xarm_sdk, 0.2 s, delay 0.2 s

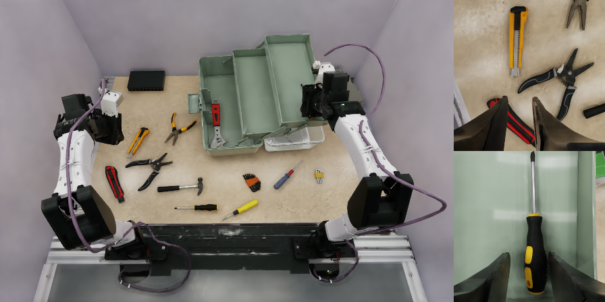R 421 -272 225, 76 7 -65, 9 -100 -1, 40. L 337 377 184, 61 -17 -77, -27 -96 0, 28. Camera -161 15 972, 48 -1 -88, -1 -100 0
right.set_servo_cartesian([421.1, -272.4, 224.6, -178.8, -49.8, 4.1])
right.set_gripper_position(367)
left.set_servo_cartesian([336.9, 377.1, 183.9, -179.8, -39.4, -15.6])
left.set_gripper_position(255)

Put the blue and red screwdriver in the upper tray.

right.set_servo_cartesian([393.4, -271.0, 307.3, -177.9, -49.2, 0.7])
right.set_gripper_position(377)
left.set_servo_cartesian([336.8, 377.1, 183.9, -179.8, -39.4, -15.6])
left.set_gripper_position(258)
